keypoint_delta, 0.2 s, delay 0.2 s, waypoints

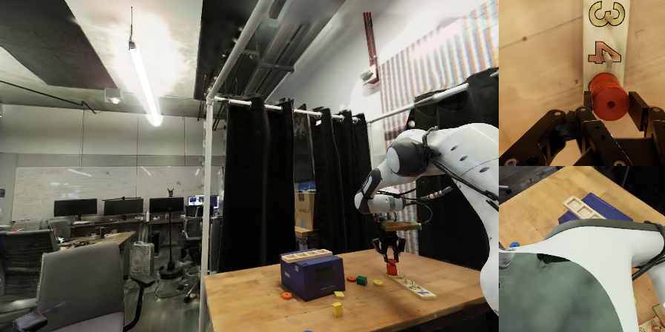R 615 319 941, 4 100 1, -100 4 6, 36. Camera 395, 1 -14 99, 100 4 0

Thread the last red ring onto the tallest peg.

R500494499456502503528498498
